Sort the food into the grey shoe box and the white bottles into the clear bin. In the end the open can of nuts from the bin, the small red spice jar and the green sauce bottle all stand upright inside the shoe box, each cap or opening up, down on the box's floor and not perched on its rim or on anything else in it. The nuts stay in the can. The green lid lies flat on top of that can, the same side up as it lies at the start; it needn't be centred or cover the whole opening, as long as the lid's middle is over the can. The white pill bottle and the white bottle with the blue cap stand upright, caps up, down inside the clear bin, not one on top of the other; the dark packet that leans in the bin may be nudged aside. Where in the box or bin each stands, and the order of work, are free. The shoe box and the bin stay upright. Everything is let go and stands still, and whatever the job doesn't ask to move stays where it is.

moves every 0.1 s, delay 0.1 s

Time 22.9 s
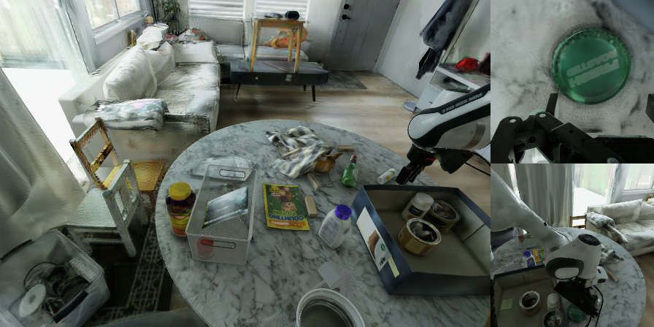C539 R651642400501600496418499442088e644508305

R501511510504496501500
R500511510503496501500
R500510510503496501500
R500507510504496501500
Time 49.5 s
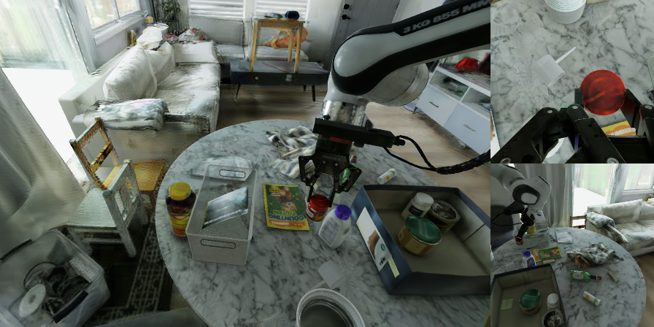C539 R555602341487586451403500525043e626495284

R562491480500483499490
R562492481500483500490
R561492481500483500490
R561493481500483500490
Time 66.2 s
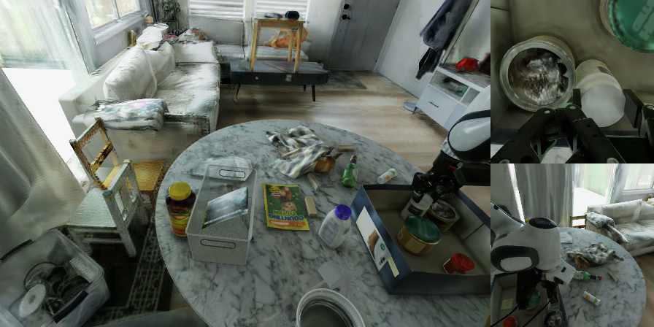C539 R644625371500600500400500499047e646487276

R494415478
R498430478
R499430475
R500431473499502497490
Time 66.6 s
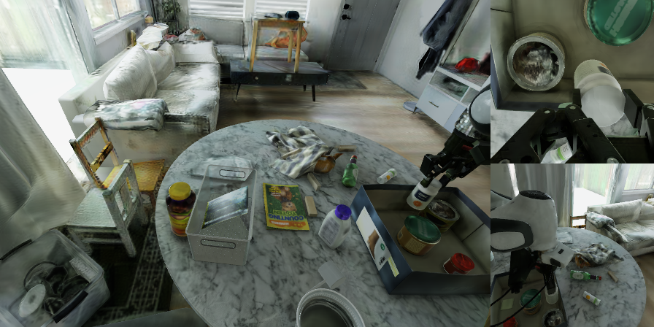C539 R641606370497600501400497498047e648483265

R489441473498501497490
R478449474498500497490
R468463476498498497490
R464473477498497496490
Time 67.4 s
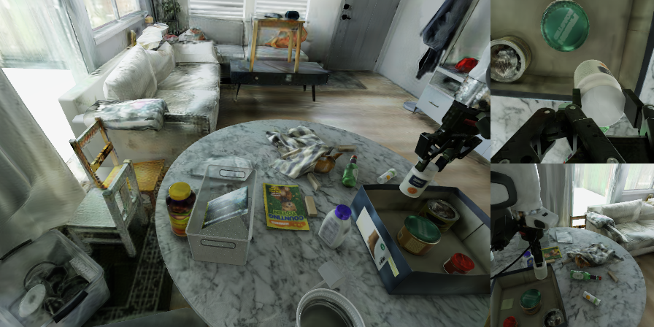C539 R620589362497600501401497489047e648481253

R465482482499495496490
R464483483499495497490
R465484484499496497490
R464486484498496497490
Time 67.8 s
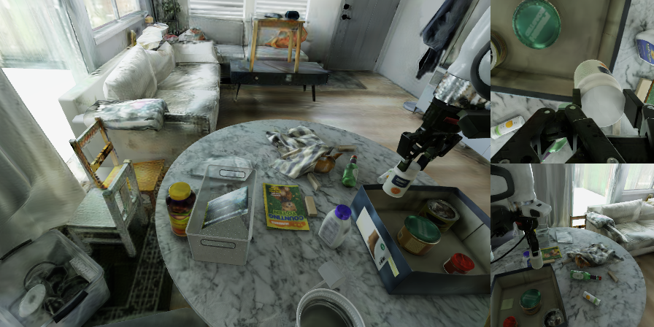C539 R606587359497600501402497480047e646481252

R462488485498496497490
R462489487498496497490
R461491488498496497490
R460492489498495497490
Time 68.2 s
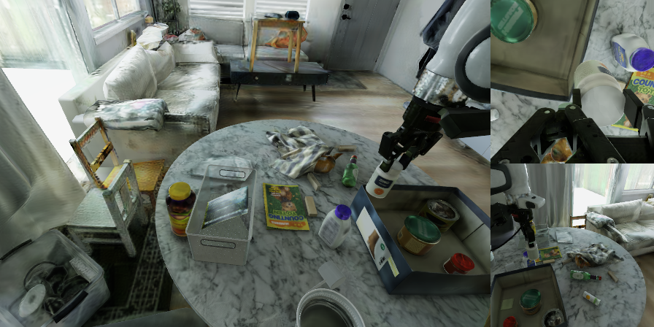C539 R592585356497600502404498473047e644481253

R461492490498495497490
R461492490498496497490
R460492490498496497490
R461492491498496496490
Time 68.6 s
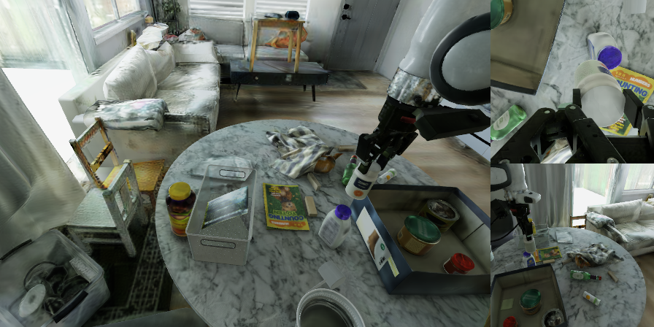C539 R577585354497600501406497465047e641482257

R461493491498496496490
R461494492498496496490
R463494493499496496490
R463494494499495495490
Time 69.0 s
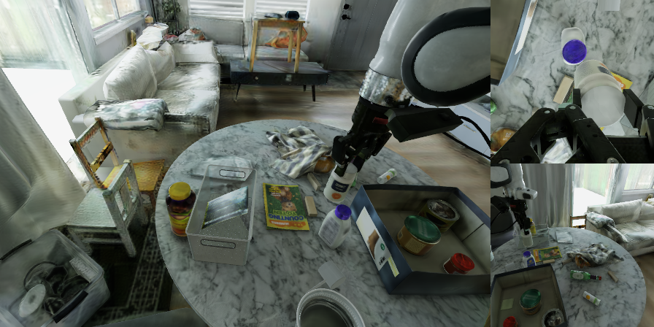C539 R562585351496600500409496458047e636483261

R463494495500495495490
R463494496500495495490
R463495497501495494490
R463496497501495494490
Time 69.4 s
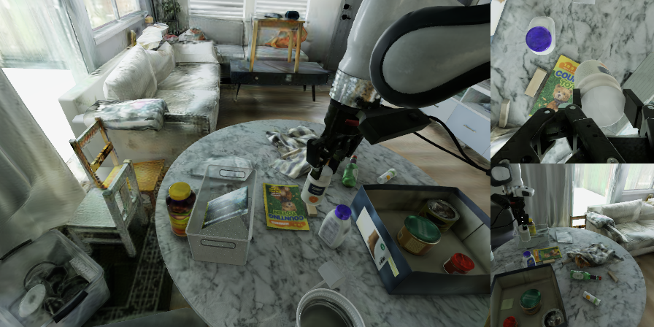C539 R548586349495600499413495450047e631486267

R464496497501495494490
R464497498501495494490
R463497499501496494490
R464497500501496494490
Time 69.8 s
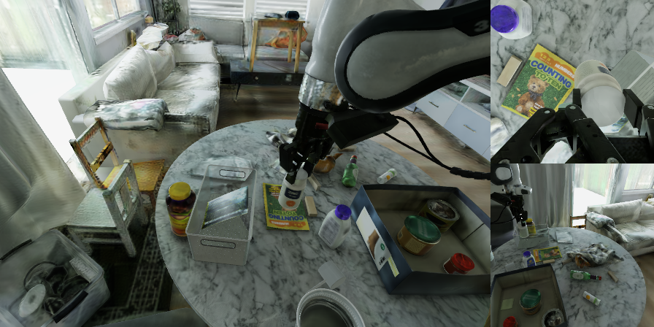C539 R533587346495600498418495443047e625489272

R463498500502496495490
R462498500502495495490
R463498500502495494490
R462499500502495494490
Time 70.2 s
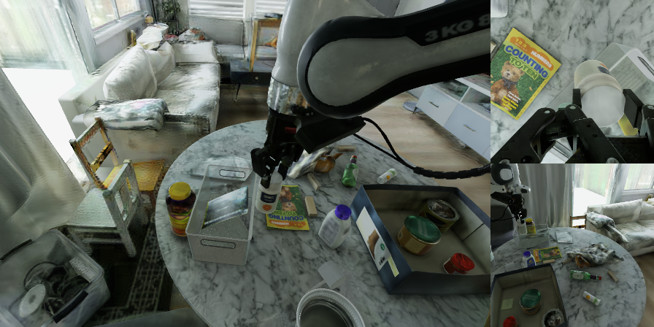C539 R519589344495600497423495437047e618495277

R461501501503495494490
R462502502503496495490
R462504502503496495490
R462506503503496495490
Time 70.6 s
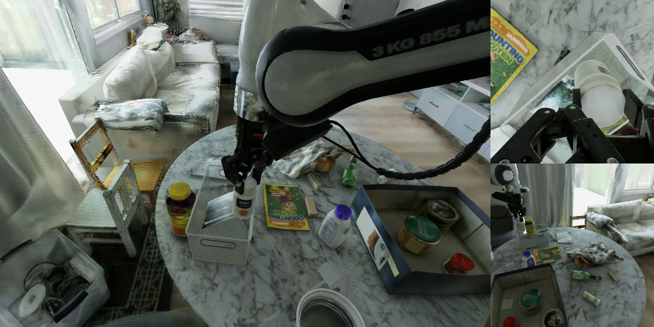C539 R506592342495600497428495431047e609502282

R463507503503496495490
R465511503503497495490
R468516504503498495490
R479524506503500495490
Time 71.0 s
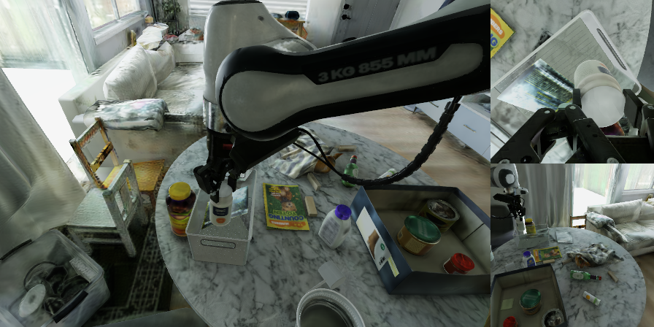C539 R493598340496600496432494427047e601511285

R489531508504501495490
R498536510504502495490
R502535511505502496490
R503531511506503496490
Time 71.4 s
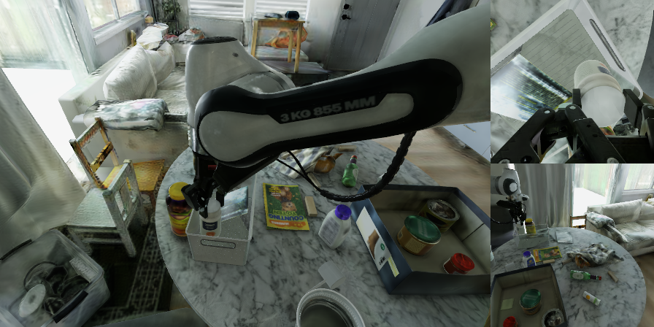C539 R489611339497600494433494426047e596519288

R504521510506503497490
R505516510506503497490
R505511509506502497490
R506509509506502497490
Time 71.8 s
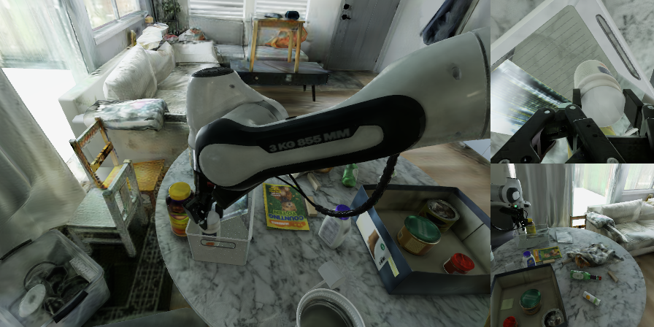C539 R489620340497600494433494426047e594524290

R506505509506502497490
R507503509507502497490
R507501508507502496490
R508501508507502496490
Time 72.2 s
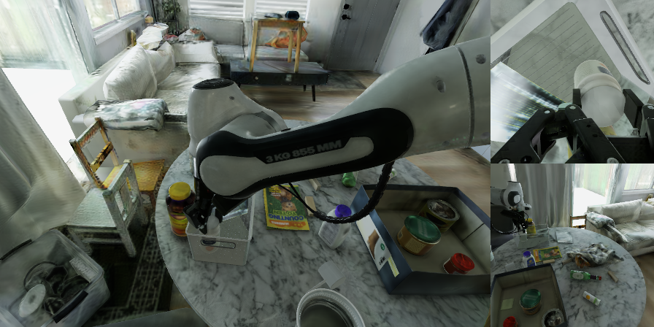C539 R488624340497600494433494426047e593526290

R508501507506502496490
R507501508506502497490
R507501509506502497490
R508499509506502497490
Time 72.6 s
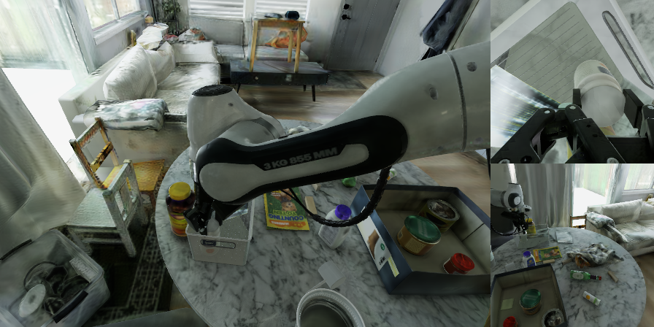C539 R488626340497600494433494426047e593526290

R508499508506502497490
R508499508506502497490
R508499508506502496490
R509499508506502496490
R509499508506502496490
R509499508506502497490
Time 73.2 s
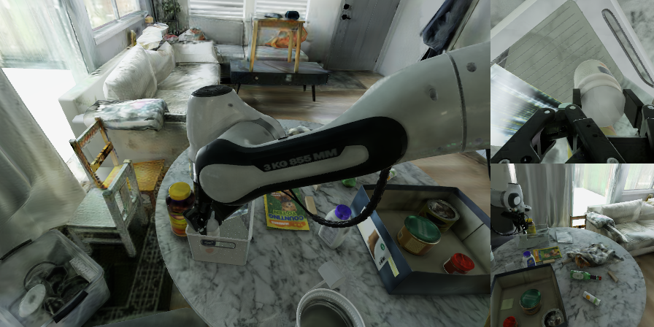C539 R488626340497600495433495426047e592526290

R509499508505502497490
R509499508505502497490
R510499507504501497490
R510499507504501497490
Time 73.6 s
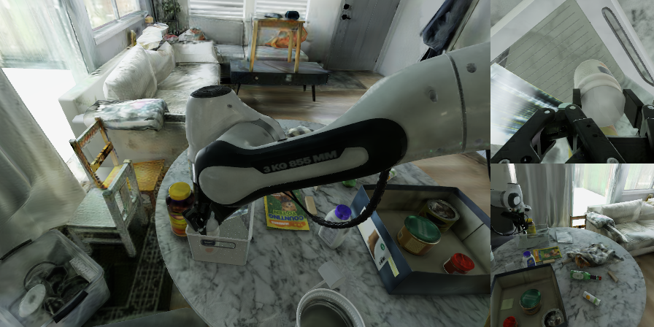C539 R488626340498600496432496427047e592526290

R509499505504501497490
R509498505503501497490
R509498505503501497490
R509498504503501497490
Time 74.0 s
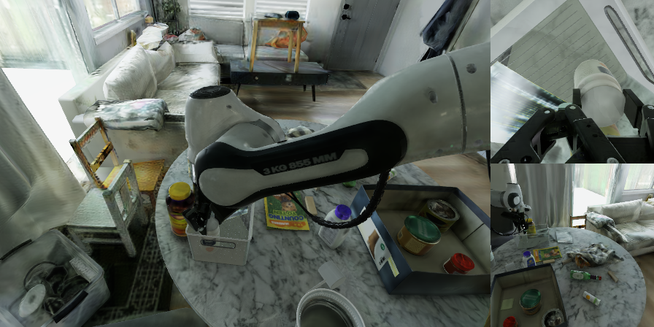C539 R488626341498600497432496427047e592526290

R509498504503501497490
R509498504503501497514
R509498504503501497512
R509498505503501497512
R508497504502501498506
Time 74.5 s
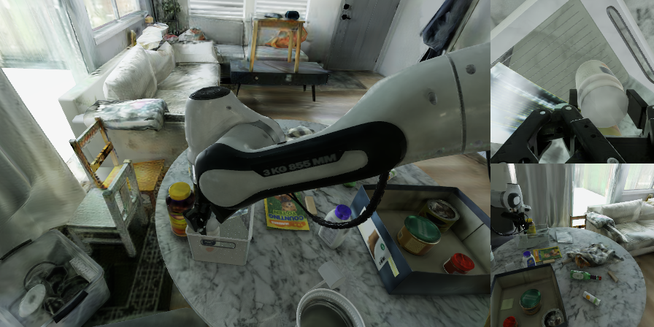C539 R489627341499600498432498427059e592526290

R505495501
R503494499
R502494498
R502494498
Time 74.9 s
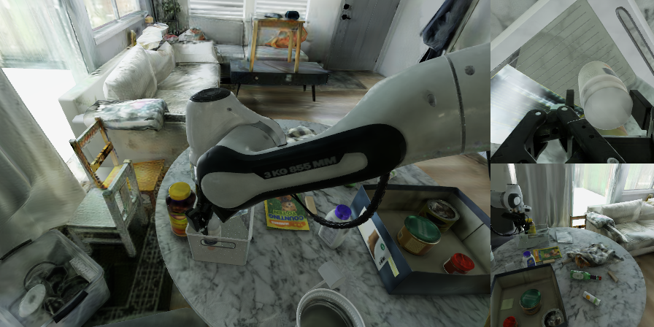C539 R490627342500600499432499427059e592526290

R502496499
R502498499
hold
hold
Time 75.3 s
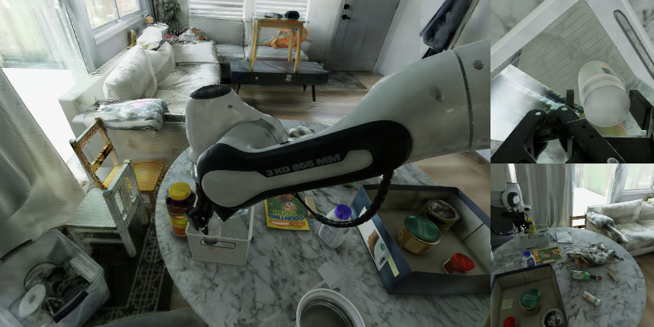C539 R490626342500600500432500427059e593525289

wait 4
R499485500
R499469500
R506454501500499500505
R512444500499498499505
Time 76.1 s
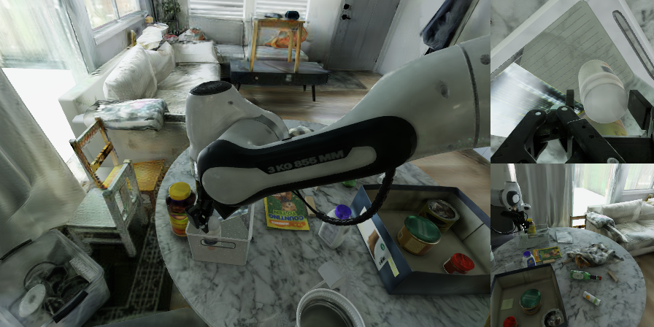C539 R490621342500600501432500427061e594522288

R524450500499495499500
R535461499498492500500
R545475498497490500500
R551483496496489500500
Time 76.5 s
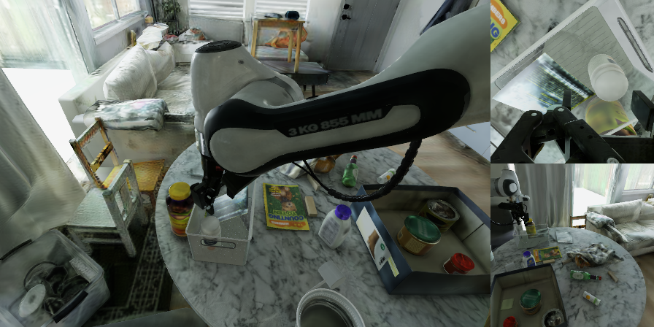C539 R497607345501600503435503424064e600513286

R550486495496488501500
R548487494496487502500
R546488494497487503500
R545488494497487503500
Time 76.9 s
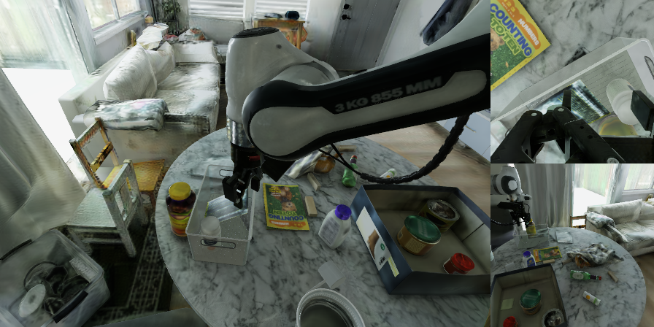C539 R513603346504600501442503418064e609504284

R545489494498487504500
R544490495498487504500
R543491495498487504500
R543491496499487504500
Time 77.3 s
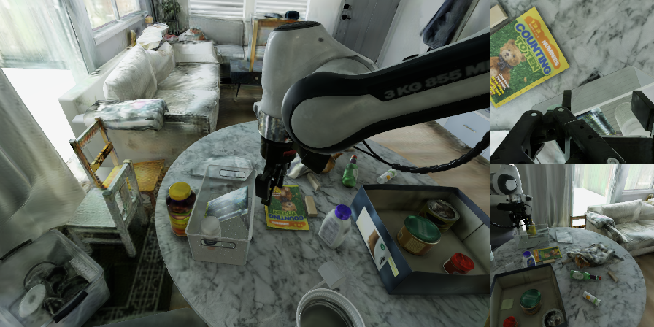C539 R528601347504600500451502413064e618496280

R542492496499487504500
R541492496499487504500
R541493497499487504500
R541493498499487505500
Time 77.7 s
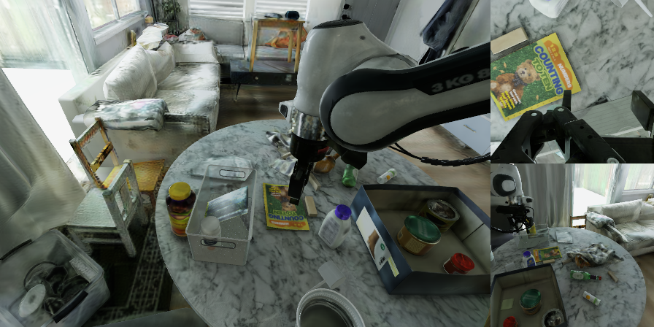C539 R543600347504600500461502408064e625490274

R539494499499487505500
R540495501500487505500
R539496502500487504500
R535497502500487504500
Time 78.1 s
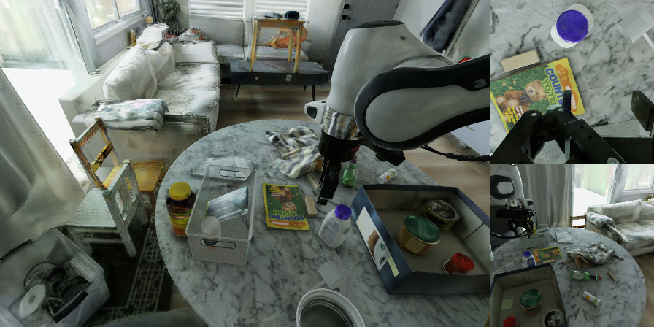C539 R558600348504600499471500404064e631486269

R523496501501490504500
R517498501501491505500
R512499501501492505500
R510499502500493505500
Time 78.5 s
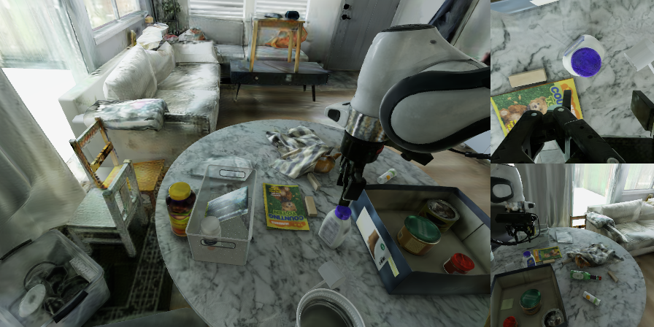C539 R568601348504600499478500402064e635484265

R507499503500494505500
R504498504501495504500
R499497504501495504500
R497499504501496504500
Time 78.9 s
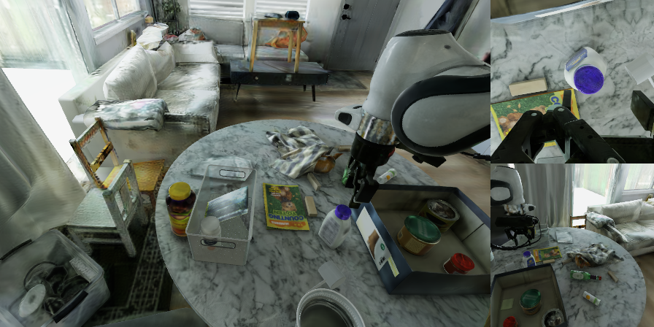C539 R573602348504600499480499402064e636484263

R496500504501496504500
R496502505501497505500
R496502505501497505500
R494500505501497504500
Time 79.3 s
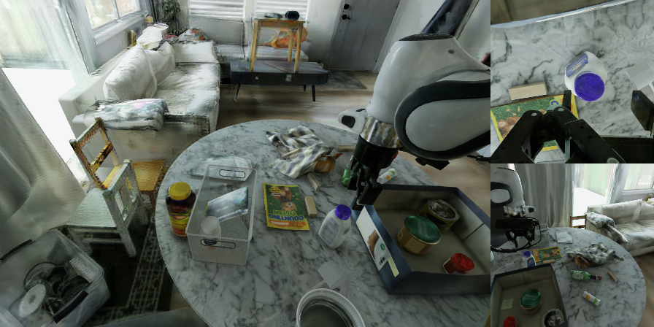C539 R575604347504600499481499402064e637483263

R492498505501497504500
R490496505501497504500
R489495505501497504500
R489495505501497504500
R489495505501497504500
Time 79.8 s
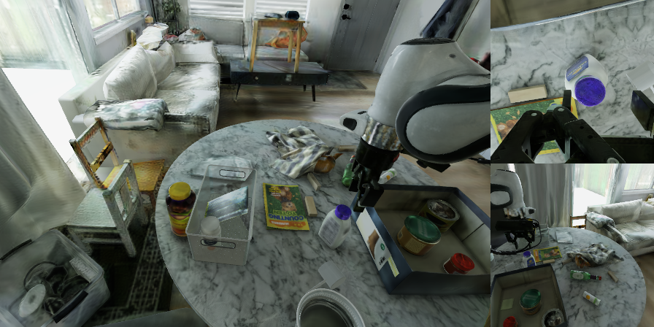C539 R575604348503600499482500402064e637483263

R491496504501497504500
R493497503500498502500
R495498502
R497499501
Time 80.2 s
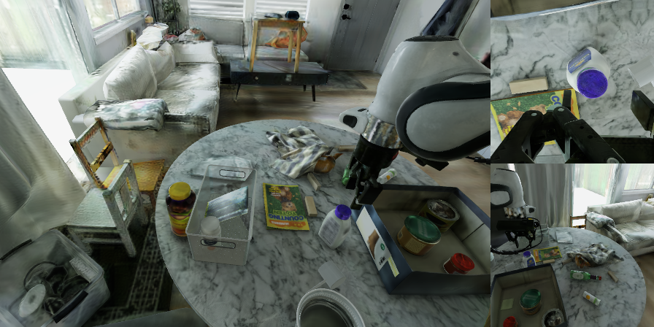C539 R574603348501600500484500401064e637483263

R497499501
R498500501
hold
hold
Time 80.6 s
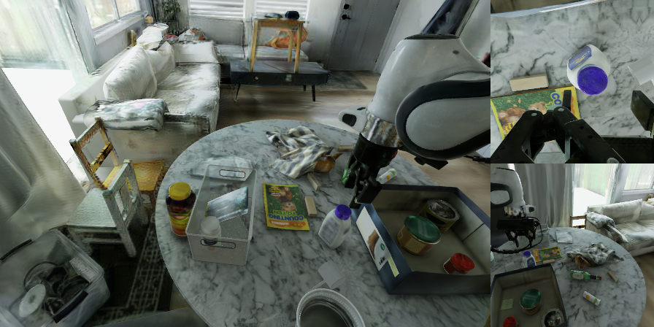C539 R573603349500600500484500401064e637483263

hold
hold
hold
hold
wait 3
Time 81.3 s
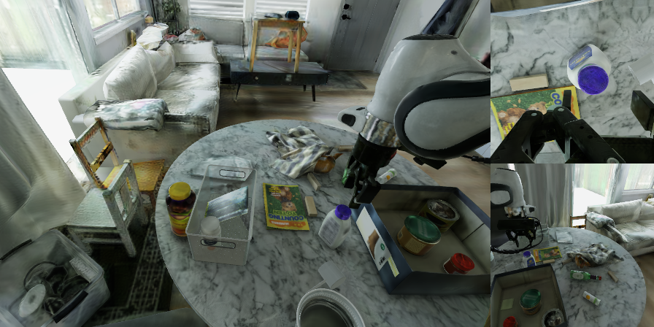C539 R573603349500600500484500401064e636484263

hold
hold
hold
hold
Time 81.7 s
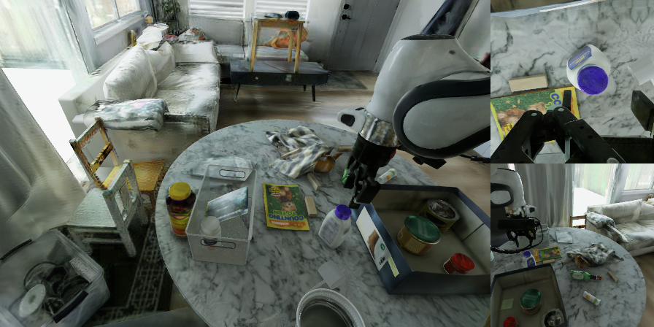C539 R573603349500600499484499401064e636484264

R501512501500495500500
R501521501500491500500
R501523501501491500500
R500526503502494501500
R500524504503496501500
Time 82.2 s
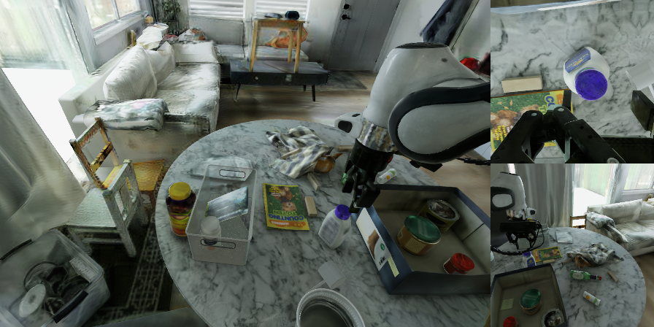C539 R573608348501600497490497401064e635485266

R501522504503497501500
R502518503503497501500
R502515504504498500500
R503513504504498500500
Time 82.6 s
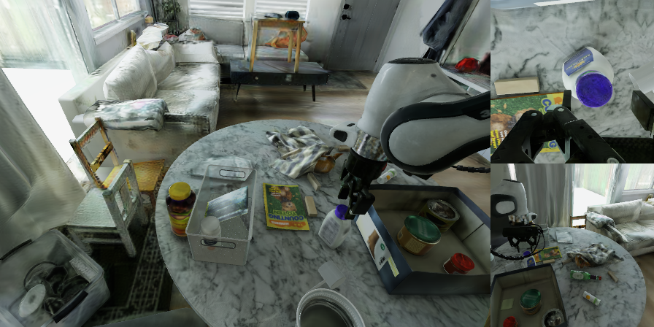C539 R572613348500600496491496400064e634486269

R503513504504498500500
R503512504504498500500
R503512504504498500500
R503512504504498500500
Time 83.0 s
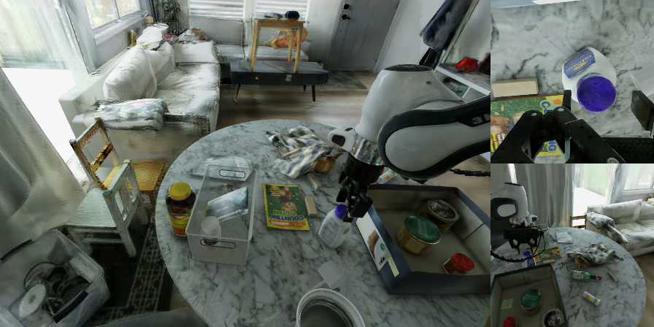C539 R572616348500600496491496400064e633486271

R504510504504499500500
R504507503504499500500
R504505504505499500500
R504503504505499500500
